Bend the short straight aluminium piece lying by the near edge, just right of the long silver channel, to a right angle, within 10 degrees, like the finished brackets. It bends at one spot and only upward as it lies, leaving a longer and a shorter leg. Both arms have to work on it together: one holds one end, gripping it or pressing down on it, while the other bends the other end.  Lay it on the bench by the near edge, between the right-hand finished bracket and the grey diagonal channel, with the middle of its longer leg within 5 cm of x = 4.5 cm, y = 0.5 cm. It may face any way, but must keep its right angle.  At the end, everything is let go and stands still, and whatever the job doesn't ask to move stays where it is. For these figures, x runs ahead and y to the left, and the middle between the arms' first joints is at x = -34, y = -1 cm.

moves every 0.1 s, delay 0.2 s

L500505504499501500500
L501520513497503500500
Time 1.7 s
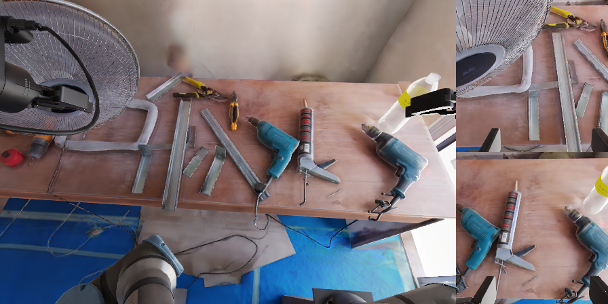C559 R596588321502588547600501493088 L418590332506588546600498491088

L504541527495506500500
L511565537492510500500
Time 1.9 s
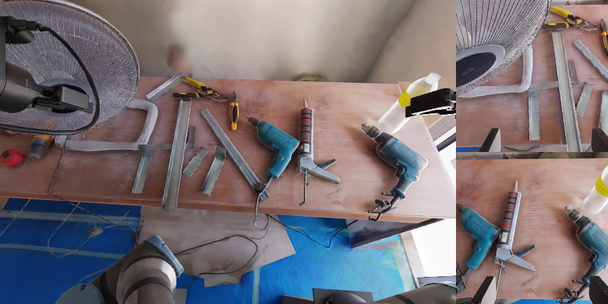C559 R596588321502588547600501493088 L418591333507589546599498490088

L522585542490512501500
L536601540489514502500
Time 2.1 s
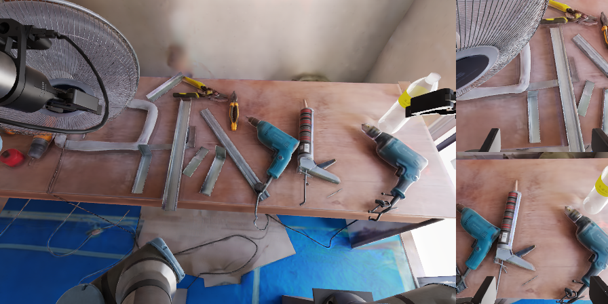C559 R596588321502588547600501493088 L419600338508590542599498486088

L550612532488515503500
L560616519488516504500
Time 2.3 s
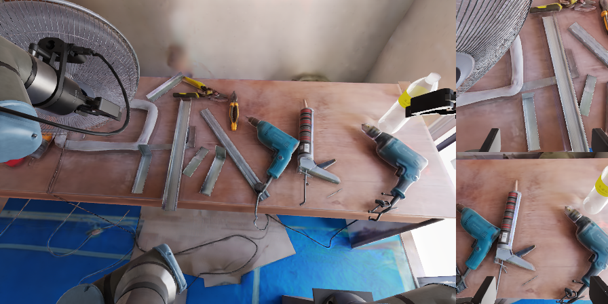C559 R596588321502588547600501493088 L421611344510592537598497480088

L565614503489516505500
L562603489491514506500
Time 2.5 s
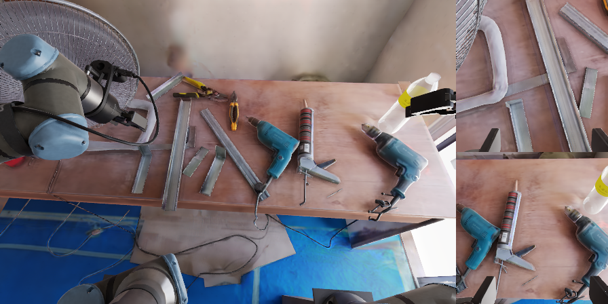C559 R596588321502588547600501493088 L433637352512596527595497468088

L554587481493512506500
L541566479494509505500
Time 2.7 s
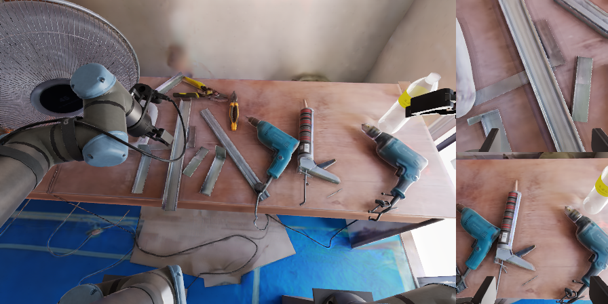C559 R596588321502588547600501493088 L445657352511598519591498459088

L526541484496506503500
L511517492498503501500
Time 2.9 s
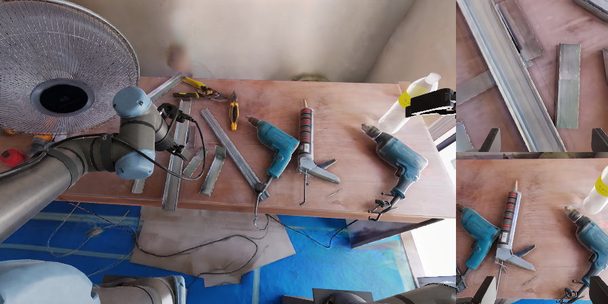C559 R596588321502588547600501493088 L454673348508599514588500453088

L503504499
hold
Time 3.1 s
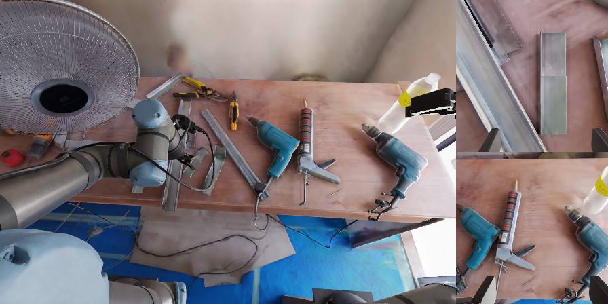C559 R596588321502588547600501493088 L458680345507599512586500450088

hold
hold
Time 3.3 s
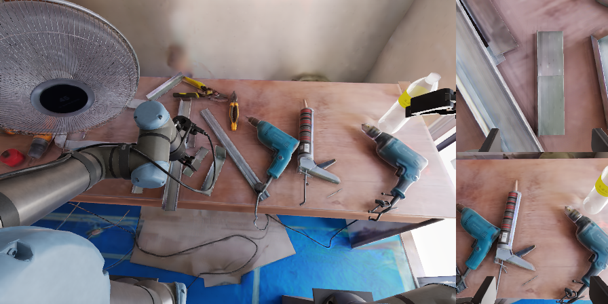C559 R596588321502588547600501493088 L459680345507599511586500449088

hold
L501501503500500504460
L503503504500499507460
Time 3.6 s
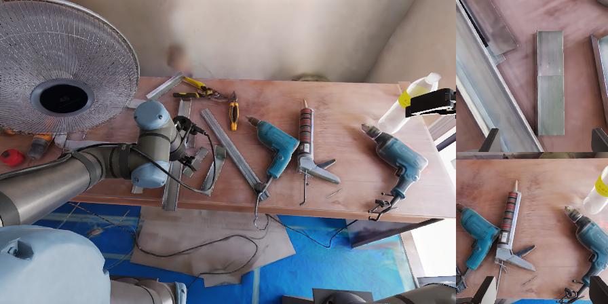C559 R596588321502588547600501493088 L459680345507599511586500449088

L504504505500499510460
L504504505499499509460
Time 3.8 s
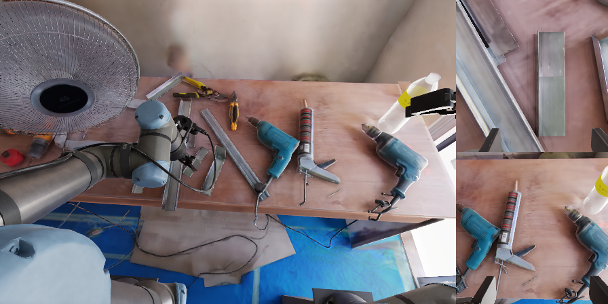C559 R596588321502588547600501493088 L459680345505599511586502449079

L504503505499500510460
L505504505499499510465
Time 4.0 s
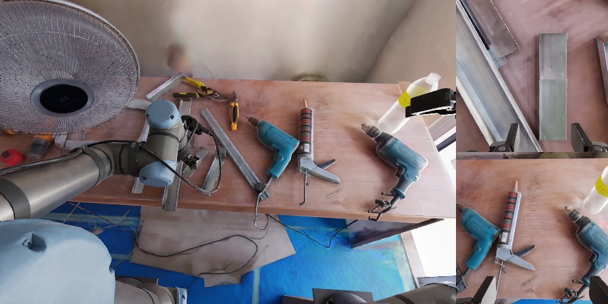C559 R596588321502588547600501493088 L459681346498599511586507450050

L503504503499499510480
L501504501499499509500
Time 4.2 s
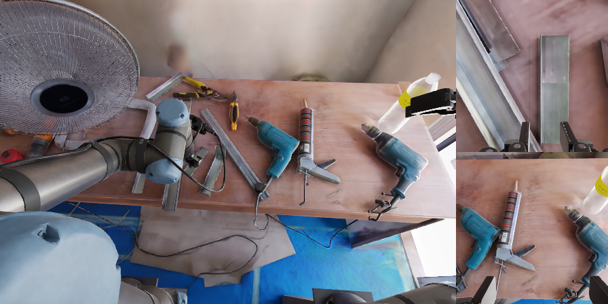C559 R596588321502588547600501493088 L460682347492599511586512450025

L499507499499500506500
L500510500
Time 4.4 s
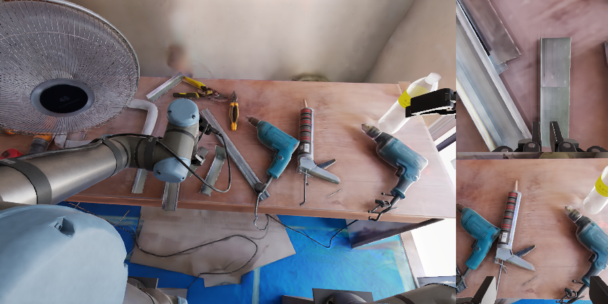C559 R596588321502588547600501493088 L461682348486598510585517451012

L499510501
L499509500
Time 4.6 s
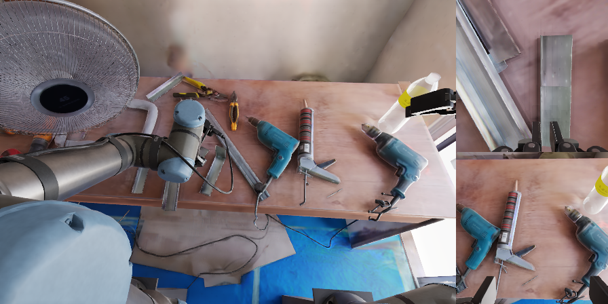C559 R596588321502588547600501493088 L461684348482598510584520450013

L498507500
L497507501
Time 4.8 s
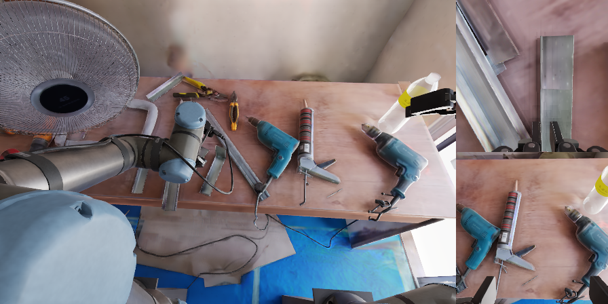C559 R596588321502588547600501493088 L461685348482598510584520450013

L498505500
L499505500
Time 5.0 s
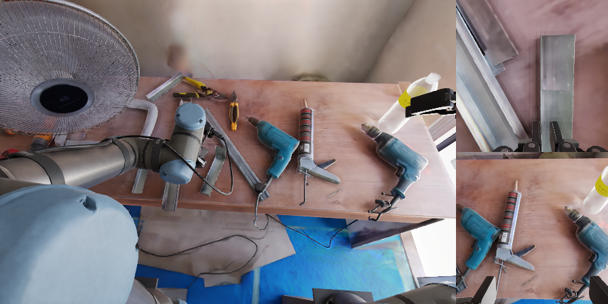C559 R596588321502588547600501493088 L460687348482598510584520450013

L500504499497500495500
L501505498495500491500
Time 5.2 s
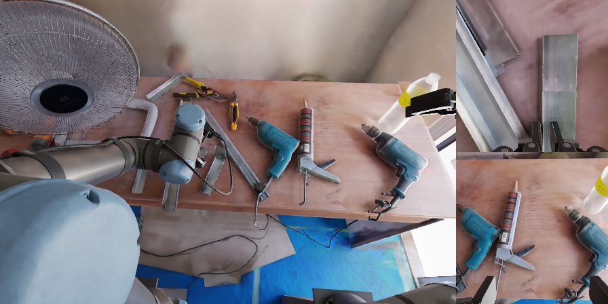C559 R596588321502588547600501493088 L460687348482598510584520450013

L502503498493500487500
L503502499493500488500
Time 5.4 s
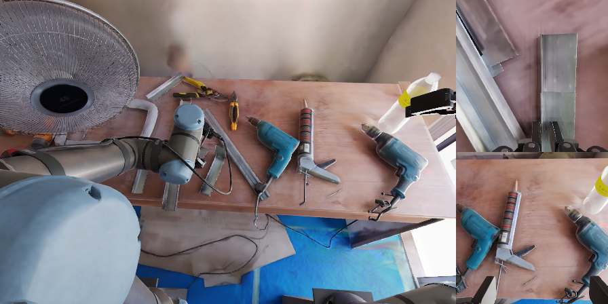C559 R596588321502588547600501493088 L460688348485599508585517450013

L501501499495500491500
L500501500497500495500
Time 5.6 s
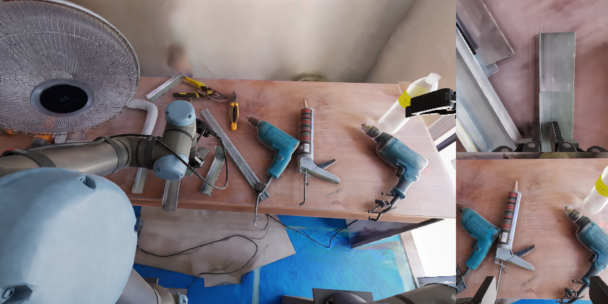C559 R596588321502588547600501493088 L460689348493600503586508450013

L499501500499500498488
L499500500499500499488
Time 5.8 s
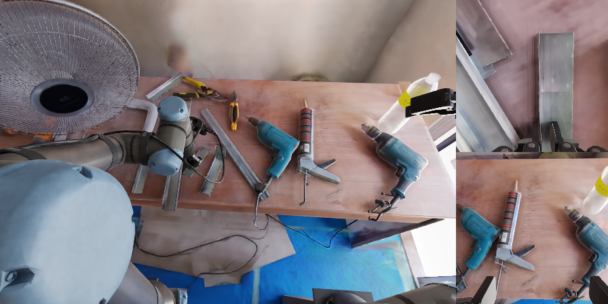C559 R596588321502588547600501493088 L461689348499600500586501449013

L498500500500500500488
L498500500
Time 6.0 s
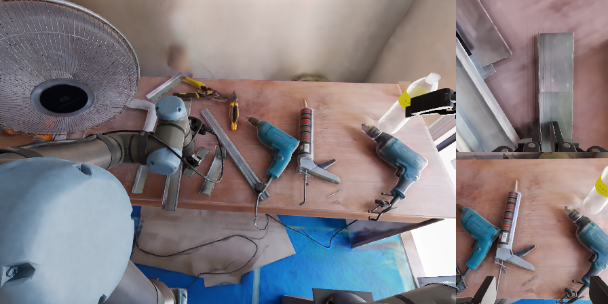C559 R596588321502588547600501493088 L461689348500600500586500449012

L500495499
L501491498
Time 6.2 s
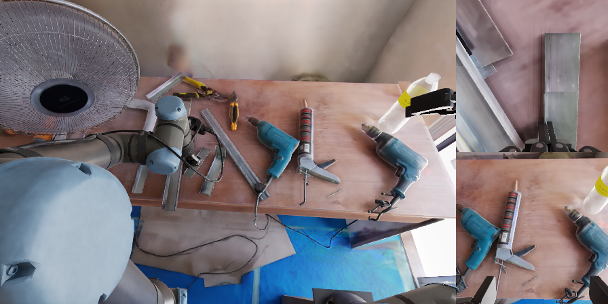C559 R596588321502588547600501493088 L460689348500600500586500449002

L503487495
L502487494
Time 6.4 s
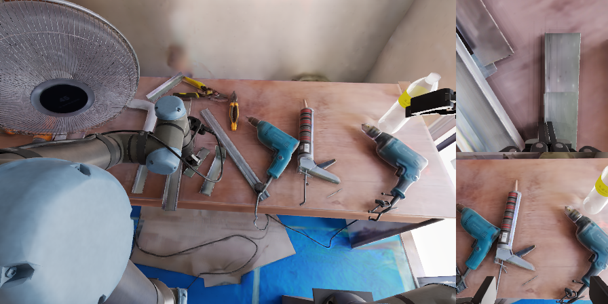C559 R596588321502588547600501493088 L460689348500600500586500449001

L502487491
L502489489
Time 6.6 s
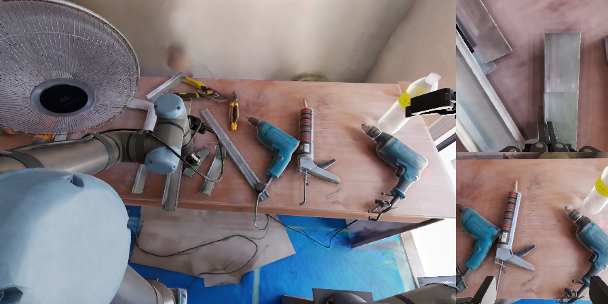C559 R596588321502588547600501493088 L461686347500600500586500449001

L502489489
L501490489
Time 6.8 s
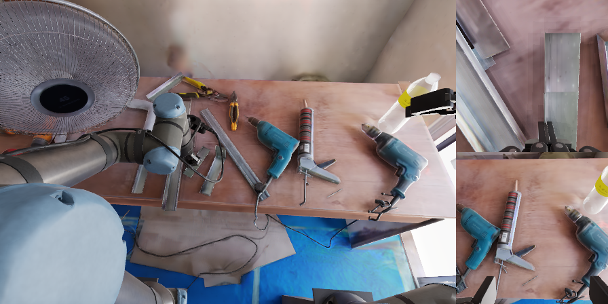C559 R596588321502588547600501493088 L461684346500600500586500449001

L500490489
L500490488
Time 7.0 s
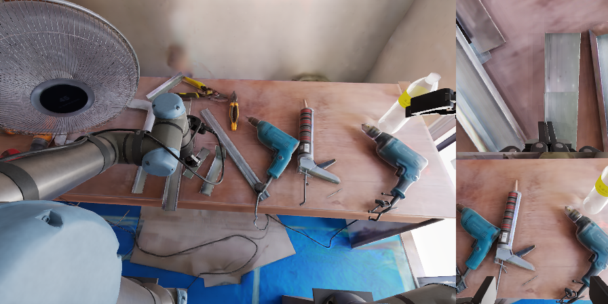C559 R596588321502588547600501493088 L461682343500600500586500449001

L501489488
L501489488
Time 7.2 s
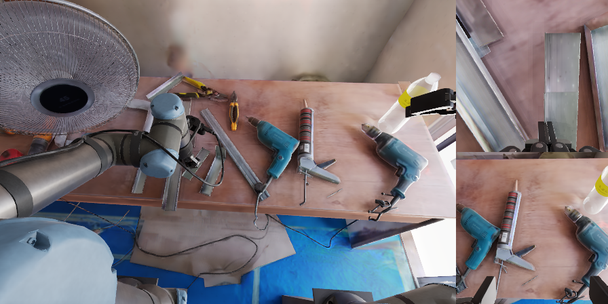C559 R596588321502588547600501493088 L461680341500600500586500449001

L501490489
L500490489
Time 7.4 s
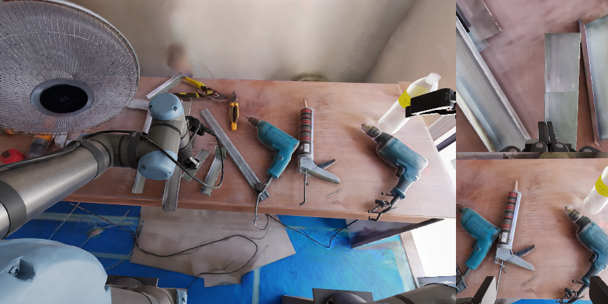C559 R596588321502588547600501493088 L461678339500600500586500449001

L500490489
L500490488
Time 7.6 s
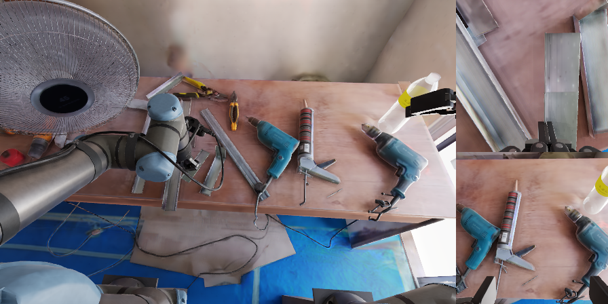C559 R596588321502588547600501493088 L461676337500600500586500449001

L500490488
L500490488
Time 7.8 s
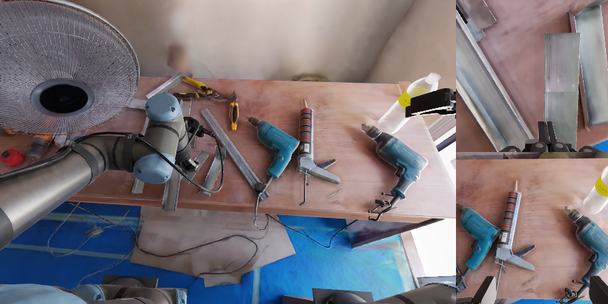C559 R596588321502588547600501493088 L461675335500600500586500449001

L500493493
L500497497
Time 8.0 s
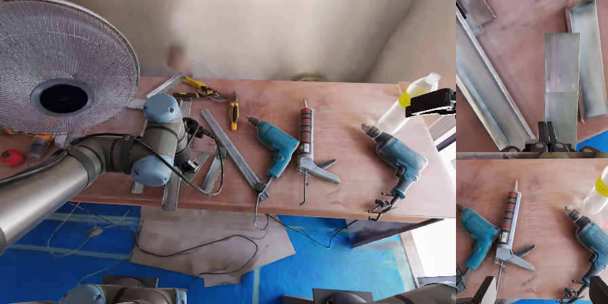C559 R596588321502588547600501493088 L461673333500600500586500449001

hold
hold
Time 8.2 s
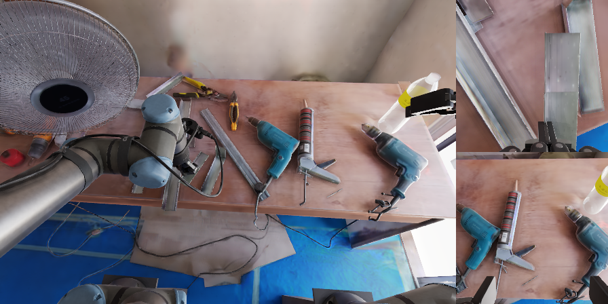C559 R596588321502588547600501493088 L461672332500600500586500449001

L507500499500498498499
L524498498500494493499
L548493496500489486499
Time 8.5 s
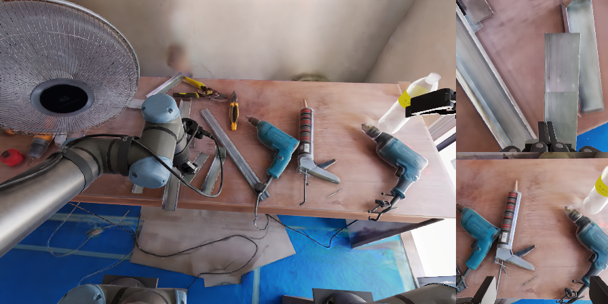C559 R596588321502588547600501493088 L461672332500600500586500450001

L569487493499484479499
L583480489497481475499
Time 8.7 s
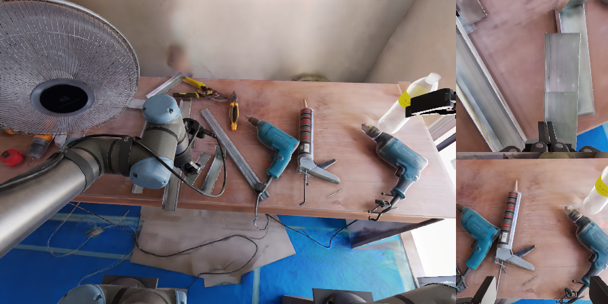C559 R596588321502588547600501493088 L466671331505600500588495453001

L588474484493480473499
L585469481490482474499
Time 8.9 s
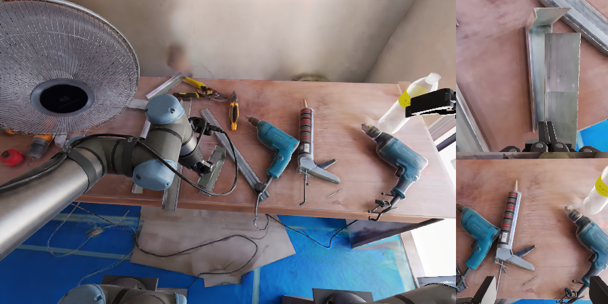C559 R596588321502588547600501493088 L480669330519598500591482463001

L574467480489484476499
L558471482490488481499
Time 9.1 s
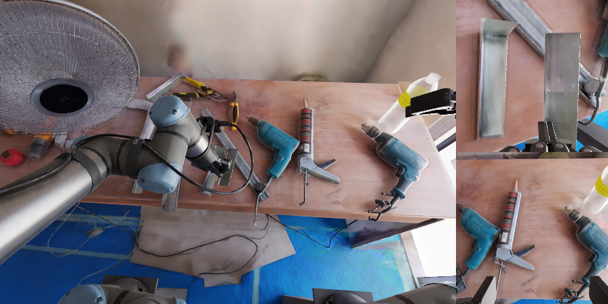C559 R596588321502588547600501493088 L496664326535593498591465476001

L536480487493492488499
L516491493496497495499
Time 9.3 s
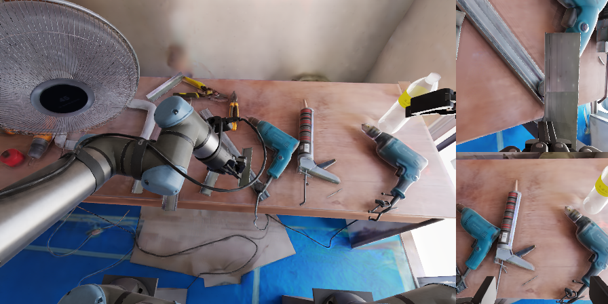C559 R596588321502588547600501493088 L509658323549587496586451488001

L504497499
hold
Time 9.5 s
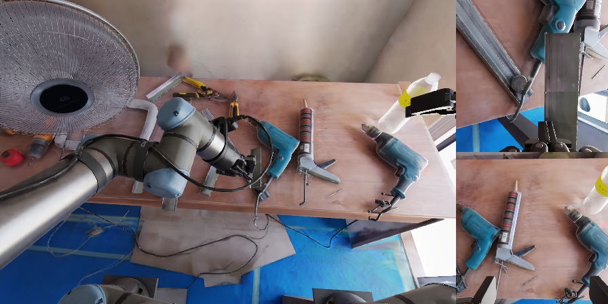C559 R596588321502588547600501493088 L515655320555583494583445494001

hold
hold
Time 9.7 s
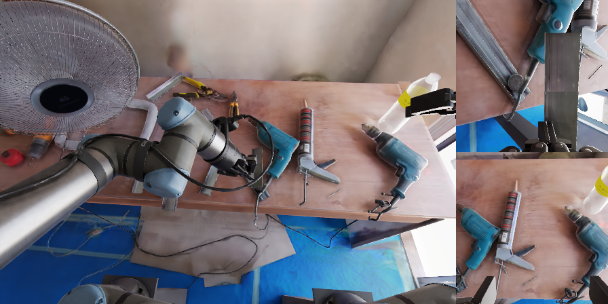C559 R596588321502588547600501493088 L516654320555583494583444495001

hold
R496503503500500501500
R484512512498499505500
R467526524496497510500
R451540535494495515500
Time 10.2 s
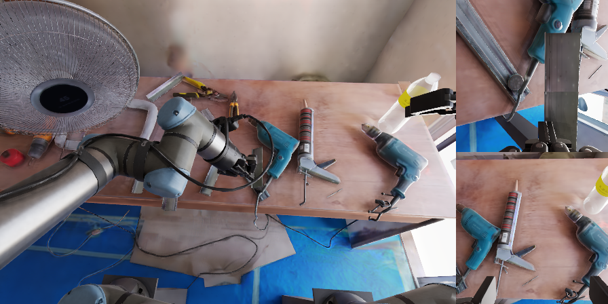C559 R596588321502588548600501493088 L516654320555583494583444495001

R440551539493495520500
R431559540492494523500
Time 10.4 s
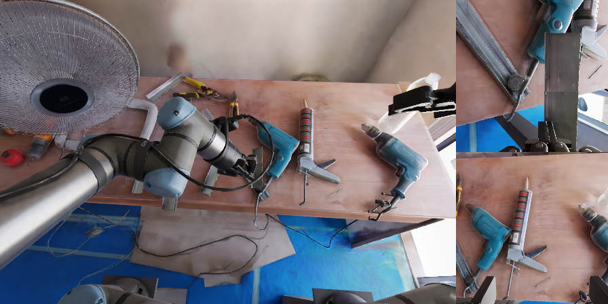C559 R588594327494589545600509496088 L516654320556583494583444495001

R426565535490494526500
R425567528489493527500
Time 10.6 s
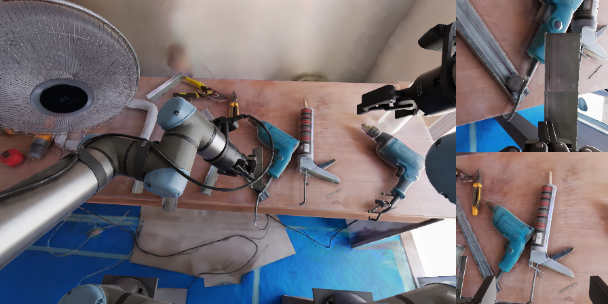C559 R577603334481589541598522498088 L516654320556583494583444495001

R427565519488493528500
R434560509488493527500
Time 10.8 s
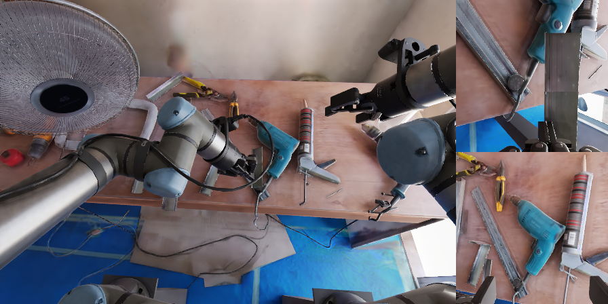C559 R563615341464587534593538501088 L516654320556583494583444495001

R441554500488493526500
R451547492488494525500
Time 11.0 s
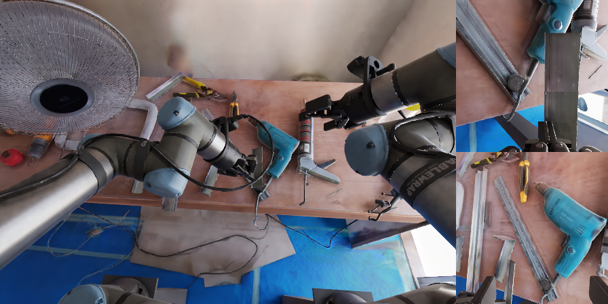C559 R550627344448581526584554502088 L516654320556583494583444495001

R460538487489495522500
R471529485491496518500
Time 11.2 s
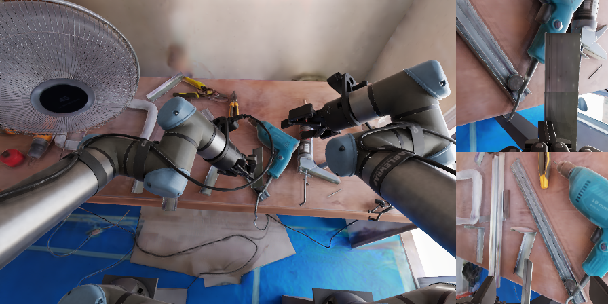C559 R539636344434573518574567501088 L516654320556583494583444495001

R480520486493496514500
R488512490496497509500
